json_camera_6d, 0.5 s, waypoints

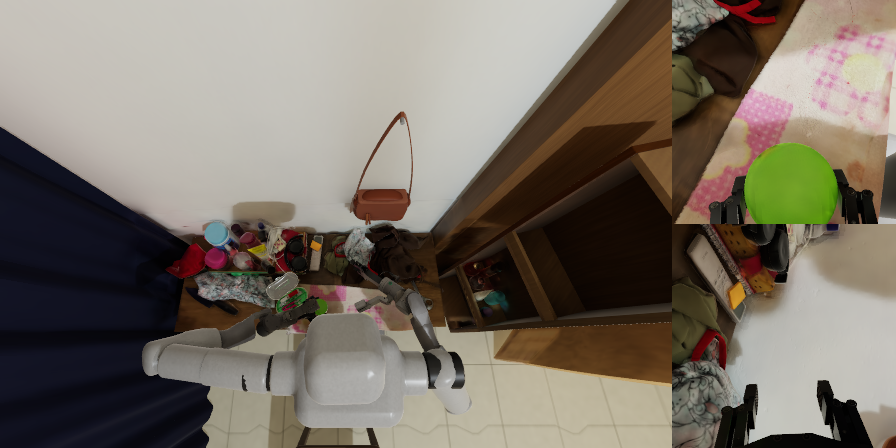R 77 170 1151, -71 -43 56, -28 -55 -78, 49. L -68 348 1185, 69 -4 72, 41 84 -34, 66. Camera 1323, -2 -37 -93
{"right": {"position": [0.077, 0.170, 1.151], "rotation": [-0.645, 0.714, -0.274, -0.281, -0.554, -0.784], "gripper": 0.049}, "left": {"position": [-0.068, 0.348, 1.185], "rotation": [0.597, -0.534, -0.599, 0.410, 0.845, -0.344], "gripper": 0.066}}

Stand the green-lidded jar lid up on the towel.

{"right": {"position": [0.077, 0.170, 1.151], "rotation": [-0.645, 0.714, -0.273, -0.281, -0.554, -0.784], "gripper": 0.050}, "left": {"position": [-0.067, 0.355, 1.202], "rotation": [0.598, -0.526, -0.605, 0.405, 0.850, -0.337], "gripper": 0.055}}
